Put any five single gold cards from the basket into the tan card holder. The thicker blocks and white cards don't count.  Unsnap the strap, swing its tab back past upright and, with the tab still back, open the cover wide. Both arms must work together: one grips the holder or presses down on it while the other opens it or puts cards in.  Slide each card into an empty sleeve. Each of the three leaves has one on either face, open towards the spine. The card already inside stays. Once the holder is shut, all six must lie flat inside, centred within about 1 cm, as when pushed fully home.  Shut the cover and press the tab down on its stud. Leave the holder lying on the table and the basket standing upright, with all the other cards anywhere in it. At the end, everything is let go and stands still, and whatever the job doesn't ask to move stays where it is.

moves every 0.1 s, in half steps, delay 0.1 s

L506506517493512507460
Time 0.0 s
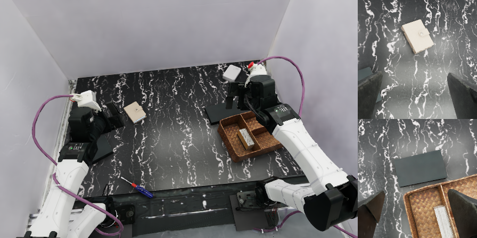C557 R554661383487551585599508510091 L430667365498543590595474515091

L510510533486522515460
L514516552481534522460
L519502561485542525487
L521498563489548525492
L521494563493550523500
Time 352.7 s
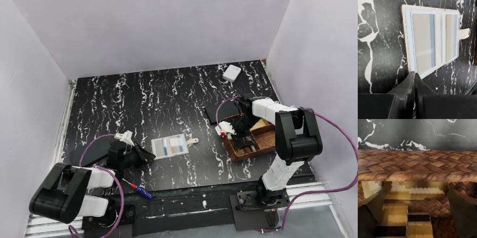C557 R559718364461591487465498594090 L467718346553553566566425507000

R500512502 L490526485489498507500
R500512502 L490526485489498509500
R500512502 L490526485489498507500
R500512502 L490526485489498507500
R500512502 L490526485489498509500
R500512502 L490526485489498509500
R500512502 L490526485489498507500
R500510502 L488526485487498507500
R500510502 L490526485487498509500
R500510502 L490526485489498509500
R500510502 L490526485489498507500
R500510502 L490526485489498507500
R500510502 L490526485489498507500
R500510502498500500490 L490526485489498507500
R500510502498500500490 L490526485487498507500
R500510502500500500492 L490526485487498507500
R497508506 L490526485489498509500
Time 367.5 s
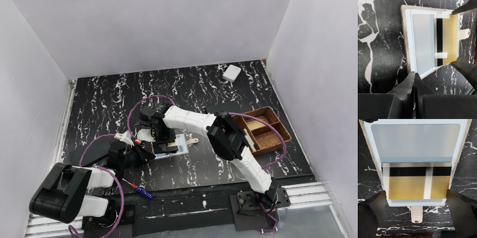C557 R486716358492600498478500597085 L467718347553553566566425507000

L490526483487498507500
L490526483487500507500
L490526483487498507500
R502496498 L490526483487500507500
R500496498 L490526483487500507500
R500496500 L490526483487498507500
R500496500 L490526483487498507500
R500496500500500496500 L490526483487500507500
R498496500501500490500 L490526483487500507500
R494496499501500490500 L490526483487500507500
R488498503503500490500 L490526483487500507500
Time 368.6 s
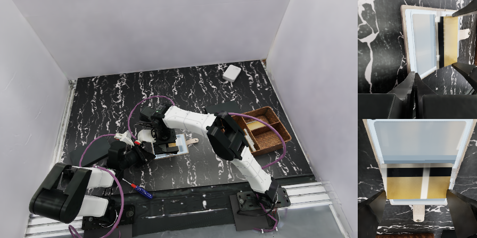C557 R486716357493600497478502597085 L467718347553553566566425507000

R490506503505502492500 L490526483487498507500
R491510505505502492500 L490526483487498507500
R487510507505502494500 L490526483487500509500
R481512508507500495500 L490526483487500507500
R479514508506500497500 L490526483489500507500
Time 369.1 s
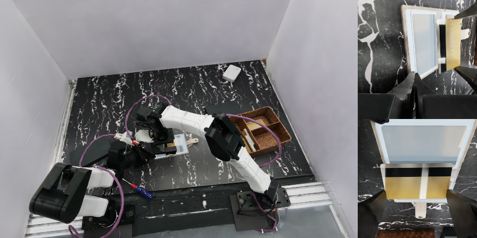C557 R486714356497600495478504597085 L467718347553553566566425508000

R479516510508500499500 L490526483489500509500
R479518510508500501500 L490526483489500509500
R479518510508500501500 L490526483489500509500
R479518510508500501500 L490526483489500509500
R477518510508500501500 L490526483489500509500
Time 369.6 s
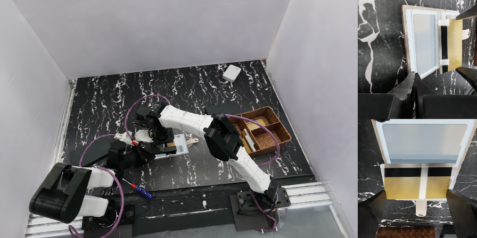C557 R486714356498600495478504597085 L467718347553553566565425508000

R479518510508500501500 L490526483489500509500
R481518508506500503500 L490526483491502511500
R481518506 L490526483493504511500
R483518506 L490524483493504511500
R483518506 L492524483493504511500
R483516504 L492524483493506511500
R483516504 L492524483493506511500
R483516504 L492524483495506511500
R483516504 L492524483495506511500
R483516504 L492524483495506511500
R483516504 L492524483495506511500
R483516504 L492524483495506511500
R483516504 L492524483495506511500
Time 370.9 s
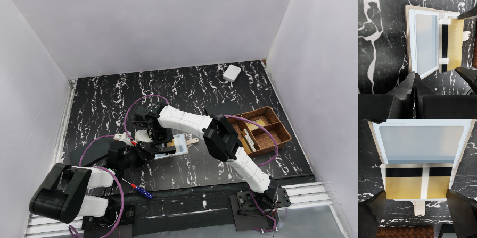C557 R485714357498600497478503598085 L466718347552554566564424511000

R491512507503500506500 L492524483495504511500
R497508508503500508500 L494524483495504511500
R503504508501500510500 L494524483495504511500
R511498509501500512500 L492524485495504511500
R513496507499500510500 L490524485495504511500
R515494508499500506500 L490524485495504511500
R515490506 L492524485495504511500
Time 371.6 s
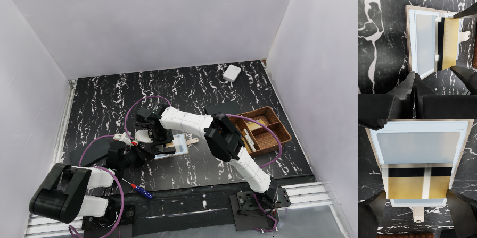C557 R484716357493600498478500598085 L466718347552554566564424511000

R517488506 L494524483495504511500
R517488508 L494524483495504511500
R517488508 L492524485493504511500
R517488506 L492524485493504511500
R514486504 L492524485493502509500
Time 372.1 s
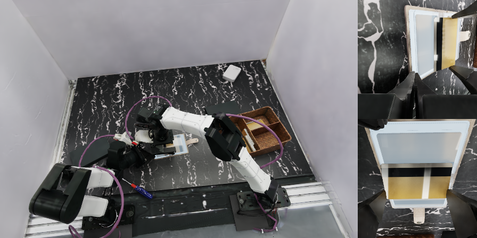C557 R484716357493600498478500598085 L466718347553554566565425510000

R510484503 L492524485491502509500
R506482505 L492526485491500509500
R504484502 L492526485491500509500
R502486500 L492526485489500509500
R498488498 L490526485489500507500
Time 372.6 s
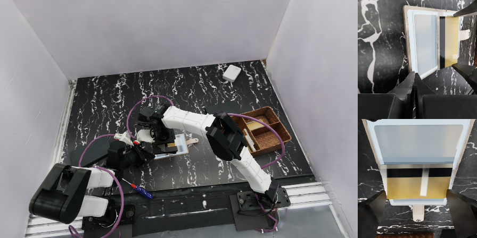C557 R486715357493600498478501598085 L466718347553553566565425509000

R498494498 L490526485489500507500
R496498498 L492526485489500507500
R496500500 L494526483489500507500
R496500500 L494524483489500507500
R494500499 L494524483489500507500
R496500500 L492526483489500507500
R496500502 L492526485489500507500
R496500502 L492526483489500507500
R496500502 L494526483489500507500
R496500502 L494526483489500507500
L494526483489500507500
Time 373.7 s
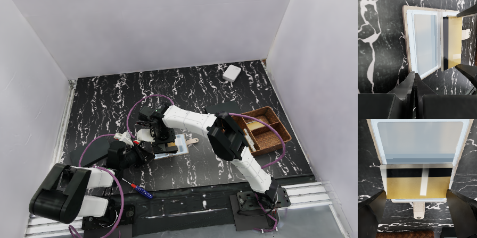C557 R486714357493600498478501598085 L466718347553553566566425508000

L492526483489498507500
L492526485489498507500
L492526485489498507500
L490526485489498507500
L492526485487488505500
L491526487484480502500
L489526487482470498500
L489526489480462496500
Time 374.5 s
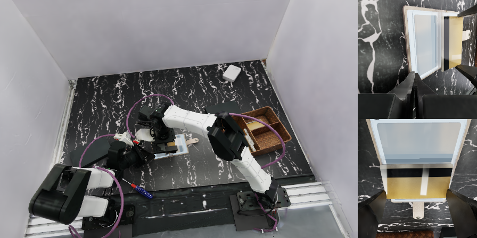C557 R486714357493600498478500598085 L466718347551554567565425511000

L489526489481458494500
L489526489481456494500
L487526489479456492500
L487526489479456492500
L487526489479456490500
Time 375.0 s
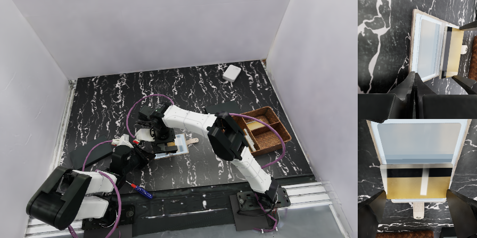C557 R486714357492600498478500598085 L466718347538554575558423526000

L487526489479456490500
L487526489479458490500
L487526487479458490500
L487524487479458488500
L485524486479458488500
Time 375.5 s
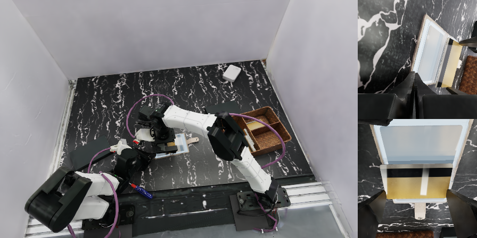C557 R486714357492600498478500598085 L466719348525555579547421540000

L487524487481468490500
L487524487483478494500
L489524489484486496500
L491522487484492498500
L493522487486494500500
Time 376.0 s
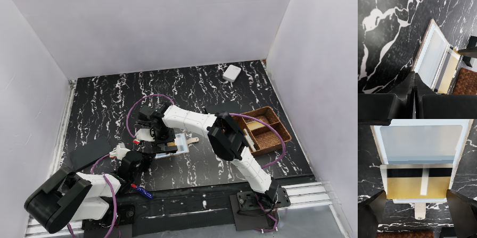C557 R486714357492600498478500598085 L466719348518556581538420547000

L493522487486496500500
L493522487488496501500
L493522487488496501500
L493522487488496501500
L493522487488496501500
L493520487488496501500
L493520487488496501500
L493520487488496501500
R508498503501500494500 L493522487488496501500
R513494507502500486500 L493522487488496503500
R515492508502500486500 L493522487488496503500
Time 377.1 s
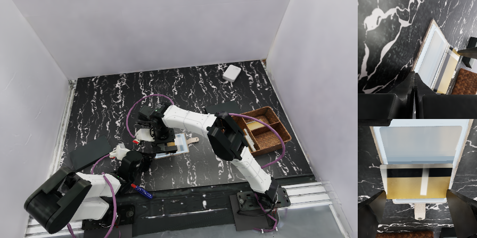C557 R485714358492600498478500598085 L466719348518557580538420548000

R523492507504500478500 L493522487488496503500
R536492504505500474500 L493522487486498500500
R534492504505498474500 L493522487486498500500
R532498504504500480500 L493522487486498500500
R526502501502500484500 L494522485486498500500
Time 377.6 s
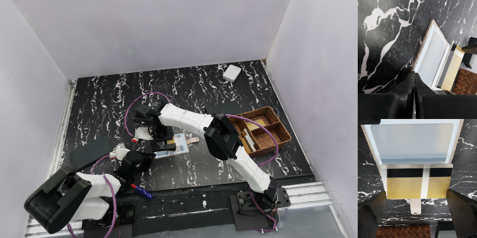C557 R486713360499600499478500598085 L466719348518557581538421548000

R520506498502500486500 L493522487486498500500
R514510498501500488500 L493522487486498500500
R512508497501500490500 L493522487486498500500
R512502497503500492500 L493522487486498500500
R512496497503500492500 L493522487488498501500
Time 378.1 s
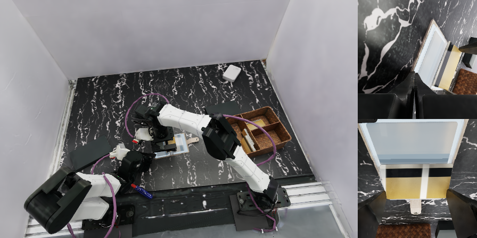C557 R486714360502600499478502598085 L466719348518557581538421548000

R512496497503500492500 L493522487488498501500
R512496497503500492500 L494522485486498500500
R512496497503500492500 L493522487488498501500
R510496497503500494500 L494522485486498500500
R506496497 L494522485486498500500
R504498496 L493522487486498500500
R502498496 L494522485486498500500
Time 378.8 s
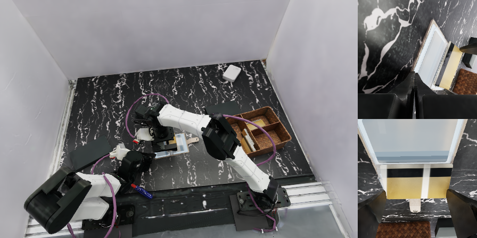C557 R487714360504600500478501598085 L466719348518557581538421548000

R500498496 L494522485488498501500
L493522487488498501500
L493522487488498501500
L494522485488498501500
R500502498 L493522487488498501500
R498504498 L493522487488498501500
R498506498 L493522487488498501500
R498508496 L493520487488498501500
R498510496 L493520487488498501500
R499512494 L493522487488498501500
R500512496 L494522485488498501500
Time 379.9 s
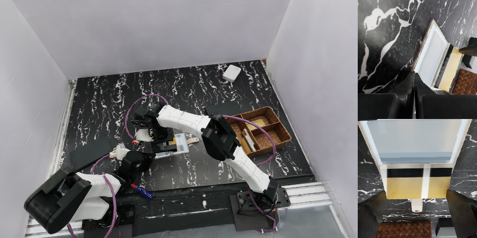C557 R487714359504600500478501598085 L466719348518557581538421548000

R500512496 L494522485488498501500
R502512498 L493522487488498501500
R502510500 L493522487488498501500
R500510500 L494522485488498501500
R500510500 L493520487488498501500
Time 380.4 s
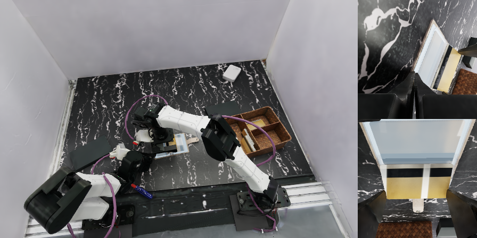C557 R487714359505600500478501598085 L466719348518557581538421548000

R500510500 L493522487488498501500
R500508500 L494522485486498500500
R498504502 L494522485488498501500
R496500504 L493522487488498501500
L493522487488498501500
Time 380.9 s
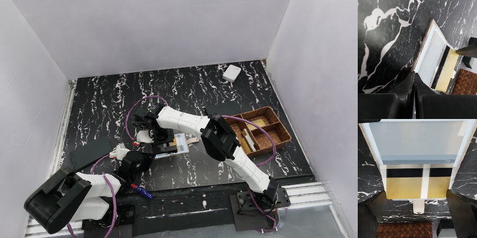C557 R487716358505600500478501598085 L466719348518557581538421548000

L494522485488498501500
L493522487488498501500
R498502502 L493522487488498501500
R496502502 L494522485488498501500
R494504503 L493520487488498501500
R492504503500498500500 L493520487488498501500
R488504503 L494522485488498501500
R486502500 L494522485488498501500
R484502498 L494522485488498501500
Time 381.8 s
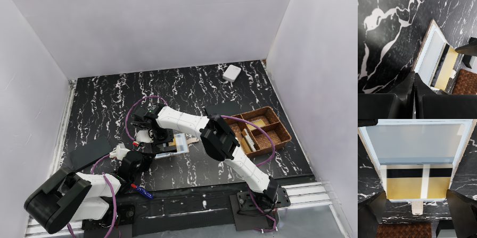C557 R487716359505600501478501598085 L466719348518557581538421548000

R485504494 L494522485488498501500
R481502494 L494522485488498501500
R479502494 L494522485488498501500
R481502494 L494522485488498501500
R484502496 L493522487488498501500
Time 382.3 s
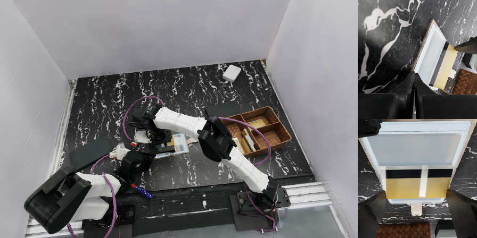C557 R484717359506600501477501597085 L466719348518557581538421548000

R490500497 L494522485486498500500
R492500497 L494522485488498501500
R492500497 L494522485488498501500
R492500497 L494522485486498500500
R492500497 L494522485486498500500
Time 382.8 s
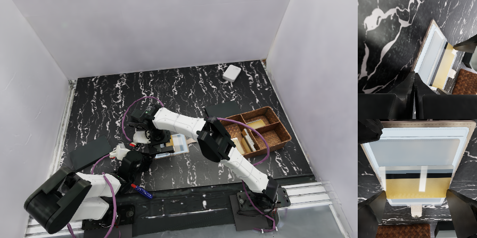C557 R484717359506600501477500597085 L466719348518557581538421548000

R494500497 L494522485488498501500
R496500498 L494522485488498501500
L494522485488498501500
L494522485488498501500
L494522485488498501500
L494522485488498501500
R494500497 L494522485488498501500
R490502497500500504500 L494522485488498501500
R486504496 L494522485488498501500
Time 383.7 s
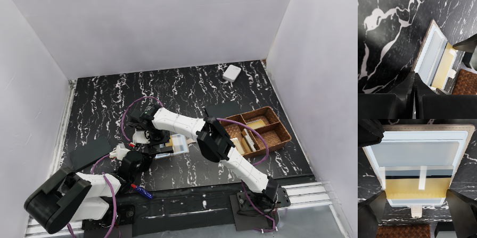C557 R483717358505600500477501597085 L466719348518557581538421548000

R487504494499500506500 L494522485488498501500
R485506494499502506500 L494522485488498501500
R485506494497502508500 L494522485488498501500
R485508494497502508500 L494522485488498501500
R485508494497502508500 L494522485488498501500
